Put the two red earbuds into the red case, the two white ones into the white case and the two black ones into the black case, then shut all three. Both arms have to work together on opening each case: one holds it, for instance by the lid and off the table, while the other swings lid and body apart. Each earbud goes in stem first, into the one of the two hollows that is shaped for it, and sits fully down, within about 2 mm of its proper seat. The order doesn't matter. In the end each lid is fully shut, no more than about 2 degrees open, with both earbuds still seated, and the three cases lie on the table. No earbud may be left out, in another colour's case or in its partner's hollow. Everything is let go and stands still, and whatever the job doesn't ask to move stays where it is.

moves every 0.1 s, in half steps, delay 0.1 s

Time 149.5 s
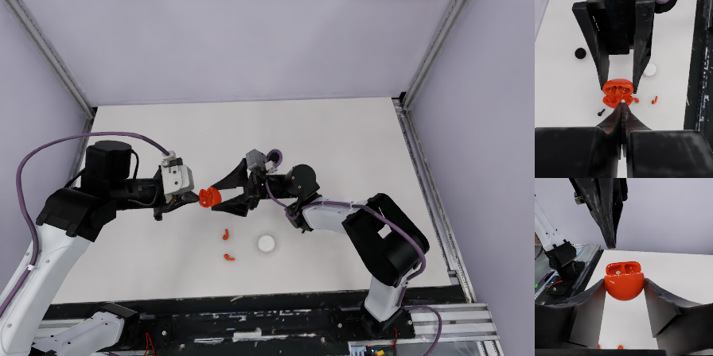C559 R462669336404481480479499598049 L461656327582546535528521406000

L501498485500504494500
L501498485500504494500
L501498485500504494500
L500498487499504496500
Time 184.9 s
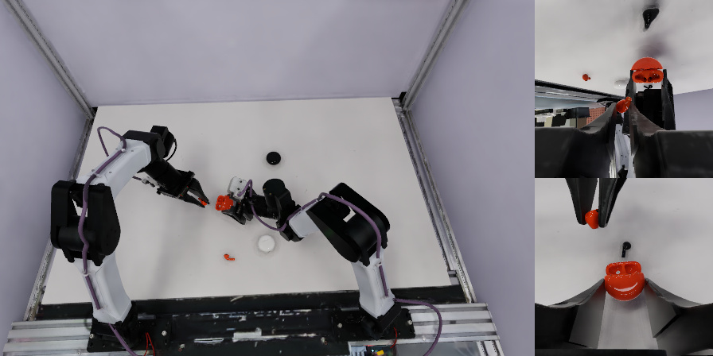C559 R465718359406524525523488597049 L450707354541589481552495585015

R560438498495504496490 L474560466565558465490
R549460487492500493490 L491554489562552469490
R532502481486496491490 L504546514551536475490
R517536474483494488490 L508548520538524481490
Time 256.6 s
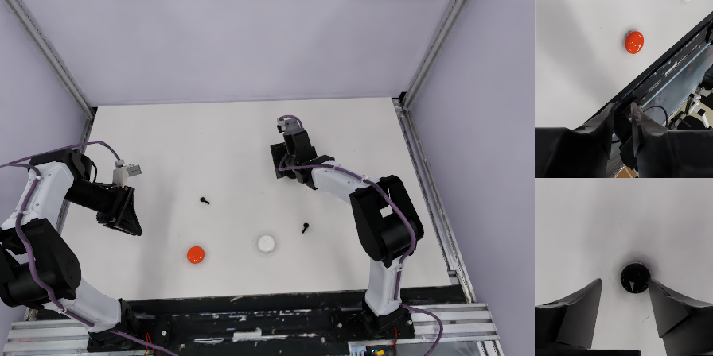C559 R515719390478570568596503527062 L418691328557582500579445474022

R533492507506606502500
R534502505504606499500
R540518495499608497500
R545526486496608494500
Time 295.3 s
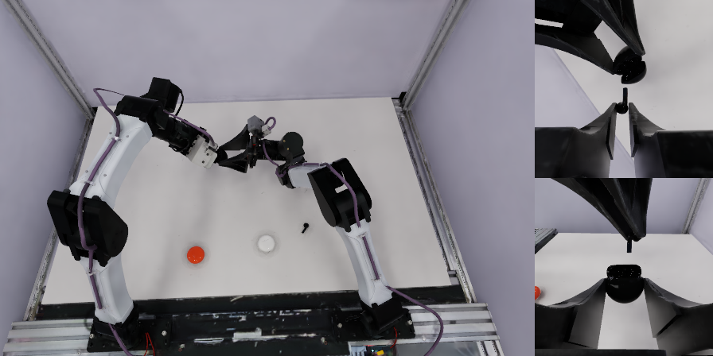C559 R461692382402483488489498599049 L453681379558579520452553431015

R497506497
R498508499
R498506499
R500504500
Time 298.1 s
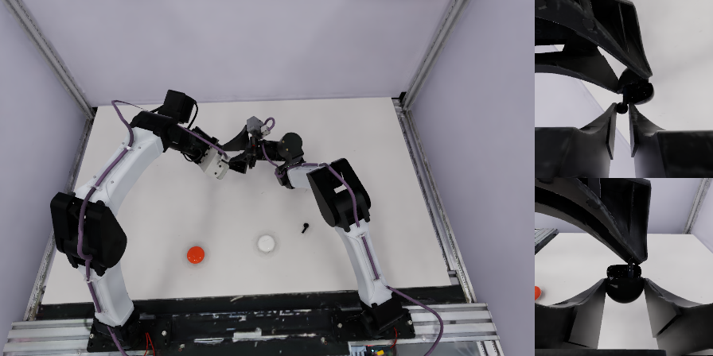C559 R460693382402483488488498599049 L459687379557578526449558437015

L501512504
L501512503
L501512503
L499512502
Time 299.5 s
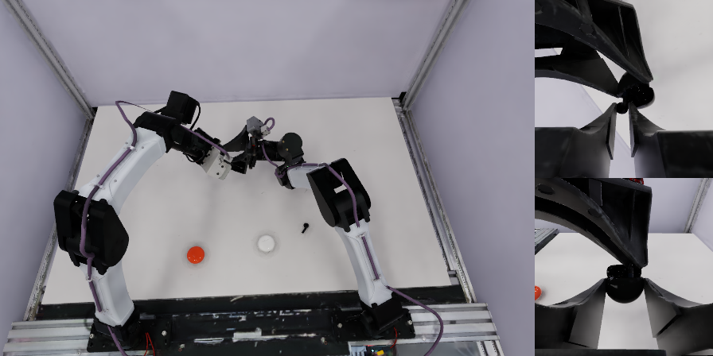C559 R460693382402483488488499599049 L460688379557579525449557436015

L515486486
L515486486498498499490
L515486486497498497490
L517488487493494495490
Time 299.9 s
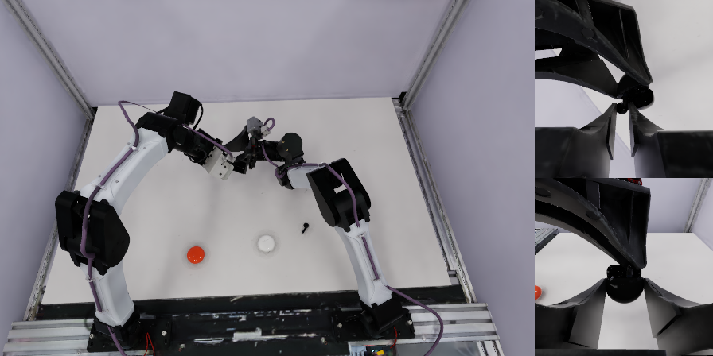C559 R460693382402483488488499599049 L461689379555580526449556435015

R499496502 L521490488489490494490
R499496502 L520494490489490494490
R499496502 L519496494491492495490
R499496502 L513498498493496495490
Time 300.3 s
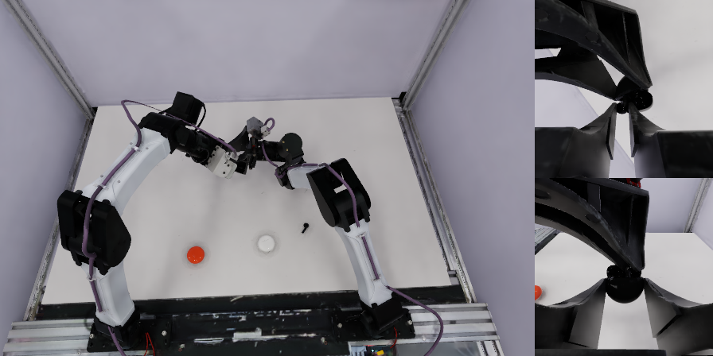C559 R461693382402483488488499599049 L462689378554580526453554430015

R499496502 L508498501495498496490
R499496502 L503498503
R499496502 L501496504
R499496502 L498496506
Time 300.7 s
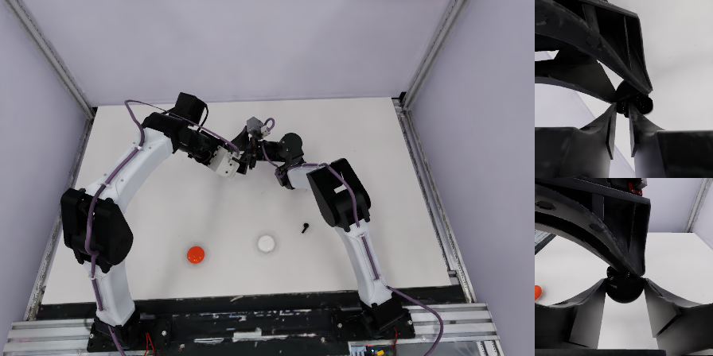C559 R461693382402483488488499599049 L462691378554581525454553429015

R499496502 L498496506
R499496502 L499496504
R499496502 L501496504
R499496502 L501496503
R499496502 L501496503
R499496502 L501496503
R499496502 L501496503
L502496501
L502496501
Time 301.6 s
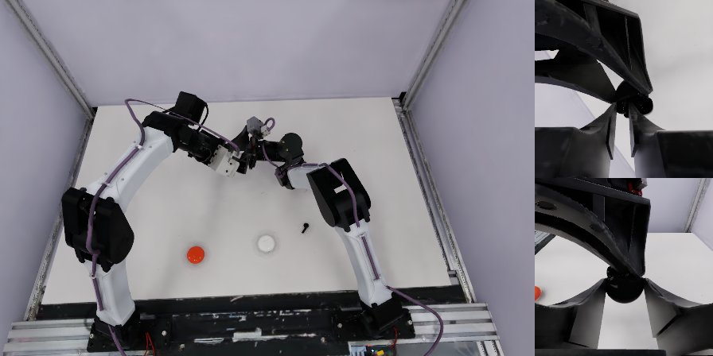C559 R461693382402483489489499599049 L462690379554581525454552428015

L502496501
hold
hold
hold
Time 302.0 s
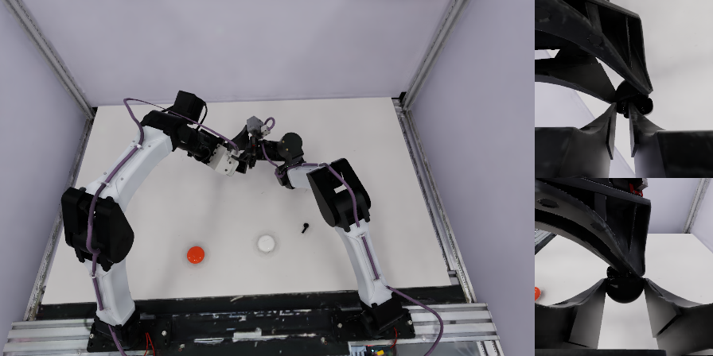C559 R460693382402483489489499599049 L462690379555580524455553428015

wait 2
L503500499500500500514
L503500499500500500508
L503500499500500500507
L496504499
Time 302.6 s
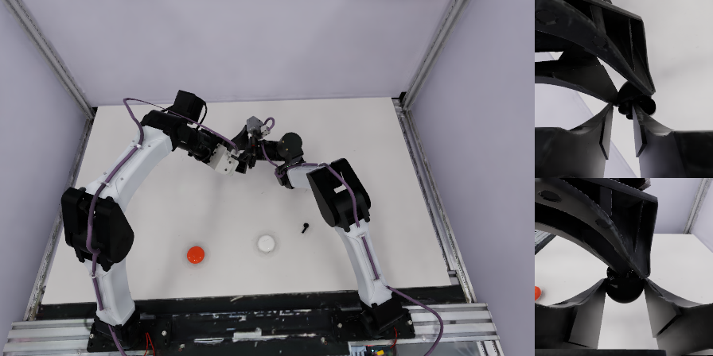C559 R460693382402483488488498599049 L463690379556579524455553429024

L496504499
L496502501
L496504499
L492498499
L486492497
L478482497
L474472495
L460456493
L448442492
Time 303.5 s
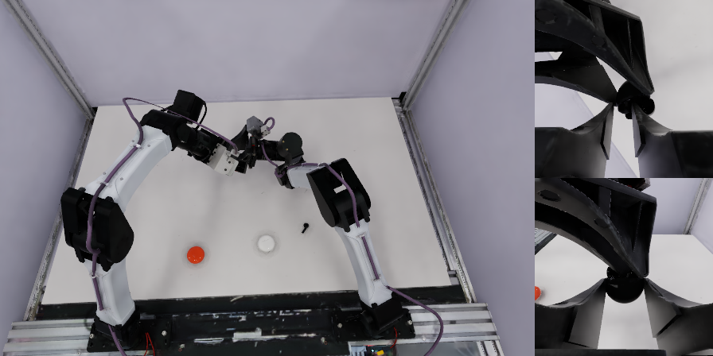C559 R460692382402483488488498599049 L462689379556580524454553429023

R515496518498510499490 L456446487496488499509
R530486536498518499490 L469452481491476497509
R568470553496526499490 L507466462482458492507
R600452564496532499490 L537466449479440486500
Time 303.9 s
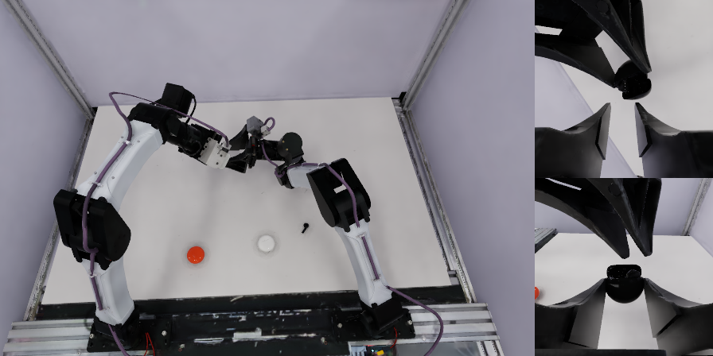C559 R461692383402482489489497599049 L457685379555580524459551424031

R631438569494534498490 L574474434479428486500
R641434564496532499490 L602484425480426485500
R637442550494528498490 L613496431484426486500
R631456537488522498490 L610508445486424487500
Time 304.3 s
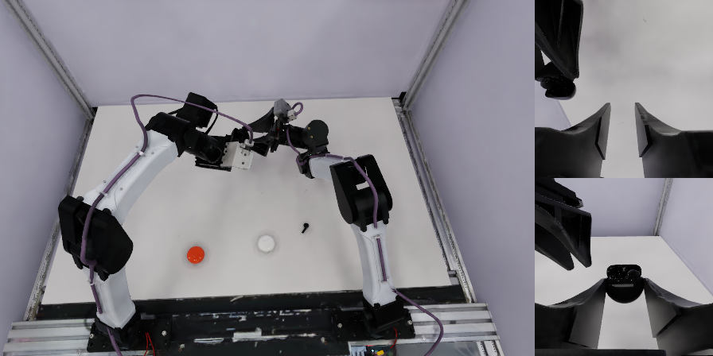C559 R480681395402481504505493600049 L471686368551582526482540410031

R627466525484518497490 L603516453489426488500
R626468521482516496490 L604520458492428487500
R630466516482516498490 L607534461491430489500
R630464511482516498490 L611548462489432490500
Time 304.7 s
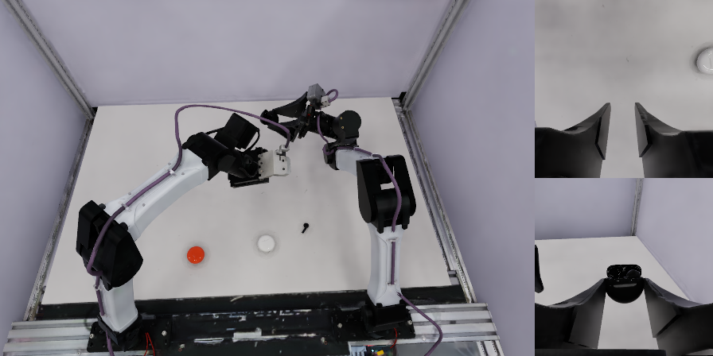C559 R500672402403481516518491598049 L491688357546582532509532406031

R633464506481518500490 L610558464487430489500
R633466500481520500490 L613550467489430488500
R608478487481522500490 L617534473493428483500
R583490474480524502490 L623528475495426479500
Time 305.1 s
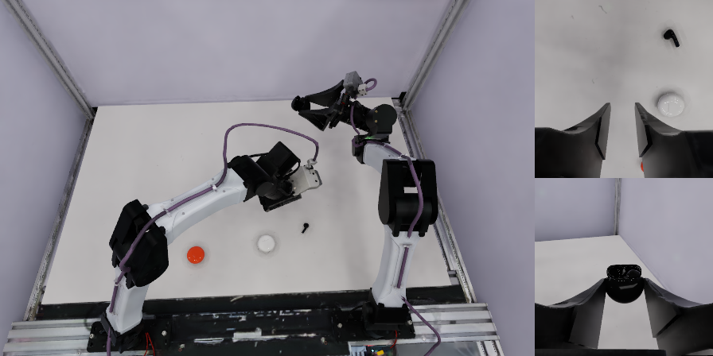C559 R522663405406481527529490595049 L509701347537587533533521408031

R545506475480518502490 L616536477493420478500
R516514484484510503490 L605548477488416481500
R506520500487508502490 L572544487487420483500
R506528506484506503490 L539534497488428485500
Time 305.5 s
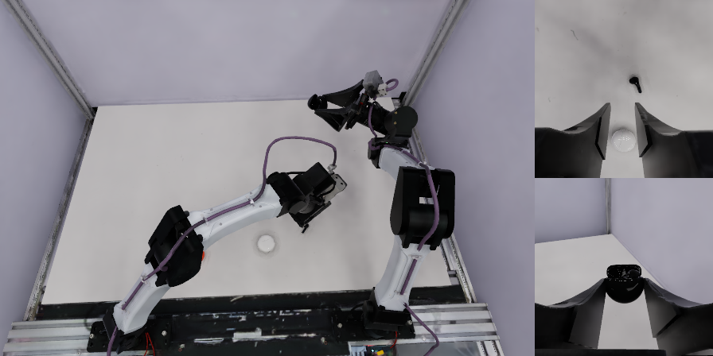C559 R530658402407482533535491593049 L529710342532587537561511421031

R506530506484506503490 L509522505494448492500
R506528506484506503490 L502512513502464494500
R507524505486506504490 L500500517508478496500
R505514504493504502490 L500498519510486497500
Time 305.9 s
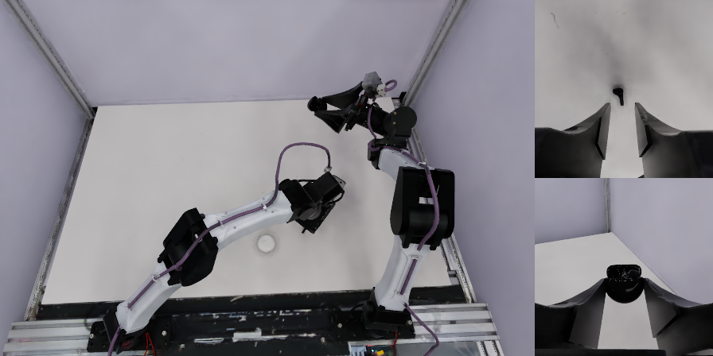C559 R530661402408483535536496593049 L532716340527589537577503436031

R504502501 L500498519509490499500
R502494501 L498498518509492499500
R503494499 L499498516509492499500
R503494499 L499498516511492499500
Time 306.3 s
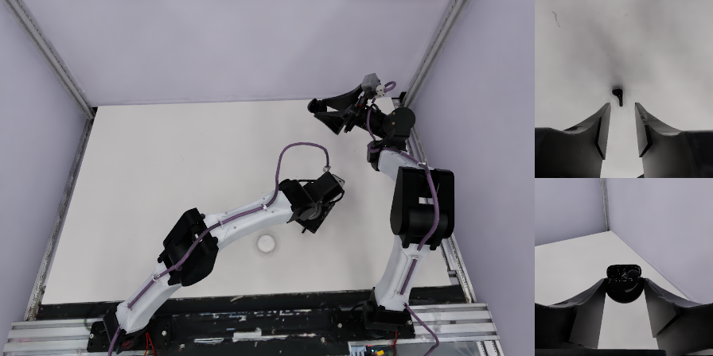C559 R531663403409483537538499593049 L532716341526589537578503438031

R501494498 L499498515508494501500
R501494498 L498496512506496500500
R499494497 L502492507
R501494498 L502494505
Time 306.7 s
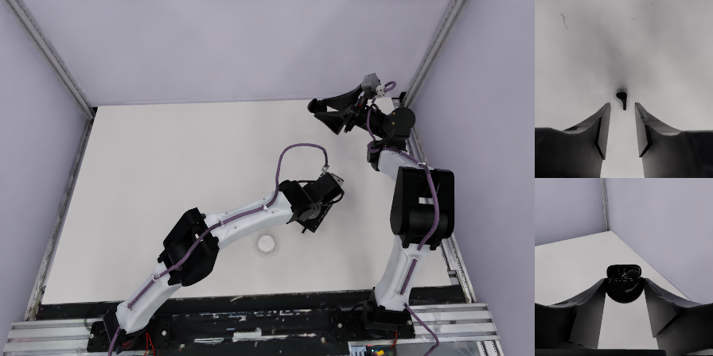C559 R531663403409483537538499593049 L532717342525588541580505440031

R499494497 L502494501
R499494497 L500494500
R499496497 L501496498
R499494497 L501496498
R501496498 L501496498
L500496500
L500496500
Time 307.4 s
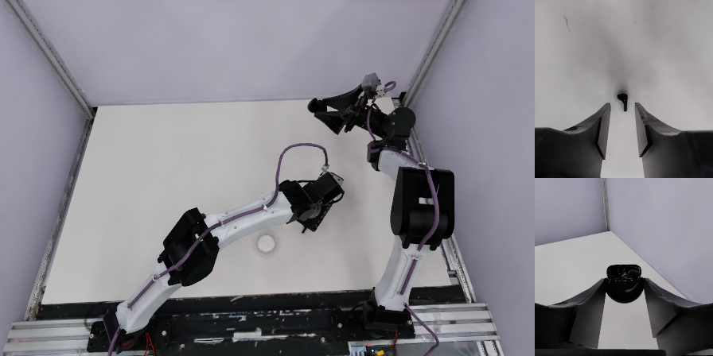C559 R531663402409483537538498593049 L532716343525587542580506441031

L501496498
L501496498
L501496498
L500496500
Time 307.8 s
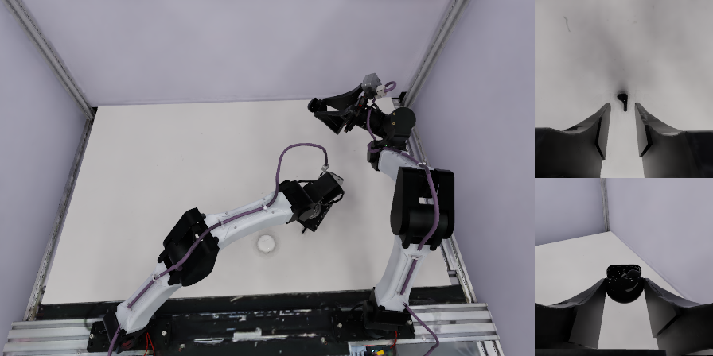C559 R530662402409483537538498593049 L532716343525587542580506441031

hold
L500496500
L501496498
L501496498
L499510502
L498520506
L497524508
L499528504
L501528504
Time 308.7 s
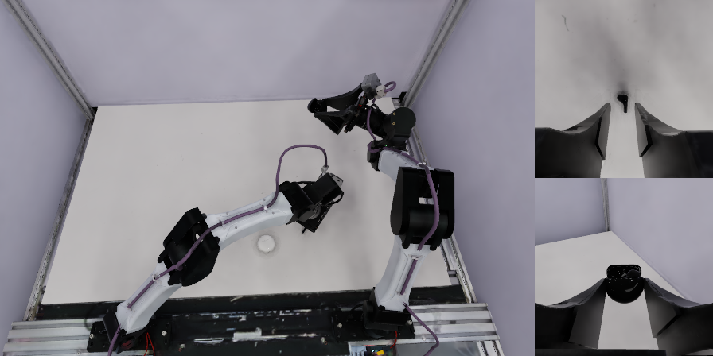C559 R530662402408483536537498593049 L532718343525587542580506441031

L501530504
L501530504
L499530504
L499530504
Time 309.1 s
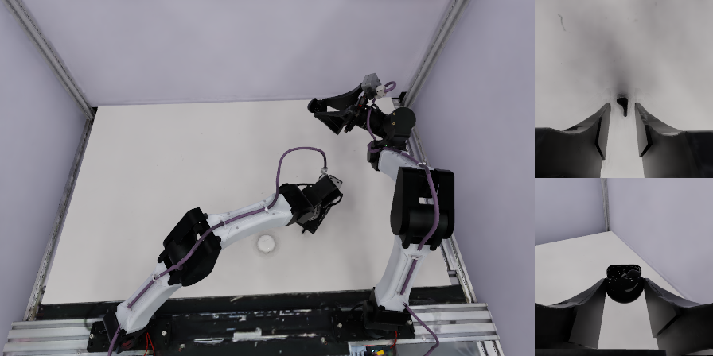C559 R530662402408483536537498593049 L532720343525587542580505441031

L499530504
L499526504
L499524504
L497524503
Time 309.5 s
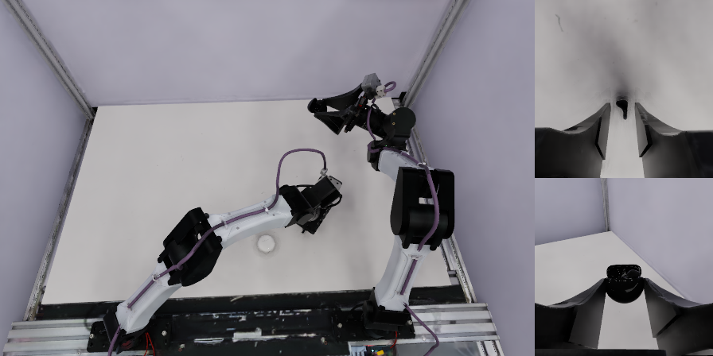C559 R530662402408483536537498593049 L532721343526587542580505441031

L497524503
L495524502
L495524502
L495522502
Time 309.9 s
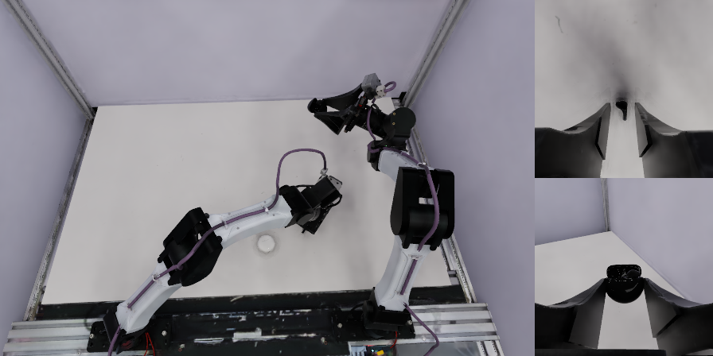C559 R530662402408483536537498593049 L532721343526587543580505441031

L495520502
L495518502
L496514501
L498506499
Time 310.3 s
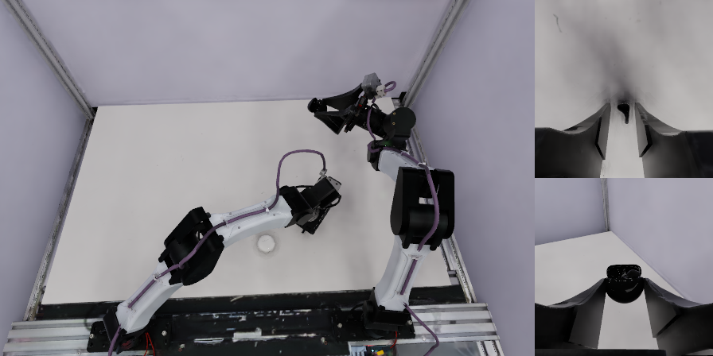C559 R530662402408483536537497593049 L532724344525587542580505440031

hold
hold
hold
L501498498500500500469
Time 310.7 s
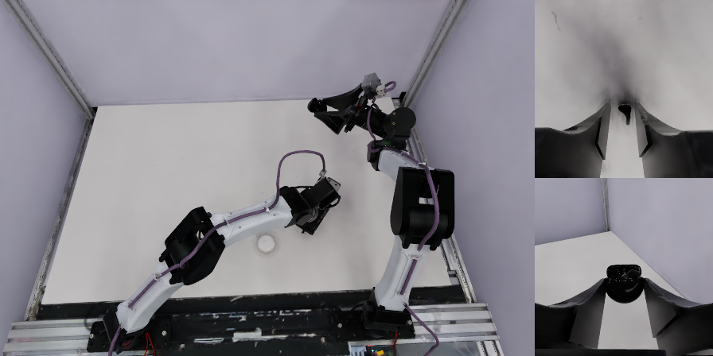C559 R530662402408483536537497593049 L532724343525587542580506440031

L501498498500500500469
L501498498500500500480
L501498498500500500486
L501498498500500500486
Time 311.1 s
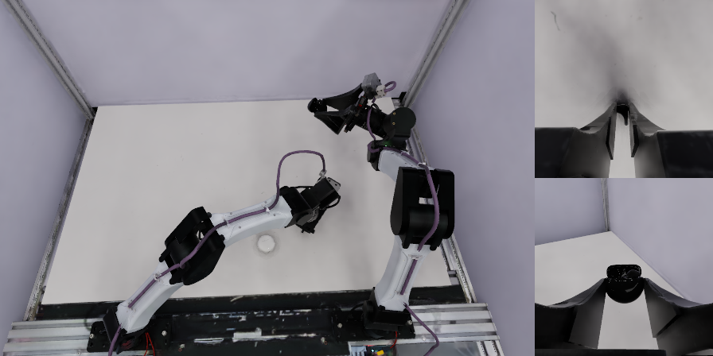C559 R530662402408483536537497593049 L532724343525587542580505440015

L501498498500500500486
L501482498
L501466498
L501452498
L503440499
L503436499501486498490
